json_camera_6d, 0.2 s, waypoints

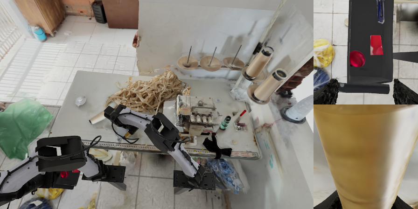R -125 129 983, 24 27 93, -71 -60 36, 35. L -481 314 775, 1 9 100, 100 4 -2, 60. Camera 926, 3 -52 -85
{"right": {"position": [-0.125, 0.129, 0.983], "rotation": [-0.659, 0.751, -0.043, -0.712, -0.604, 0.358], "gripper": 0.035}, "left": {"position": [-0.481, 0.314, 0.775], "rotation": [0.046, -0.995, 0.089, 0.999, 0.045, -0.016], "gripper": 0.060}}

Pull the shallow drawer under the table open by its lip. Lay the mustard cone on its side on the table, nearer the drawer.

{"right": {"position": [-0.125, 0.129, 0.984], "rotation": [-0.659, 0.751, -0.044, -0.712, -0.605, 0.357], "gripper": 0.055}, "left": {"position": [-0.481, 0.314, 0.775], "rotation": [0.046, -0.995, 0.089, 0.999, 0.045, -0.015], "gripper": 0.060}}
